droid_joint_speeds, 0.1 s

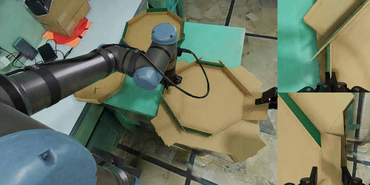R joints -81 -100 -125 -42 124 6, 455 -219 84, -3 54 -84, 4 -84 -54, 41. L joints -93 -95 -123 -53 91 -7, 432 150 74, 0 0 -100, 6 -100 0, 3. Camera 91 13 751, 35 32 -88, 37 -91 -18

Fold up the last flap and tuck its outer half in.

[0.56, 0.29, 0.08, -0.18, -0.56, 0.55, 0.52, 0.00, 0.00, 0.00, 0.00, 0.00, 0.00, 0.99]
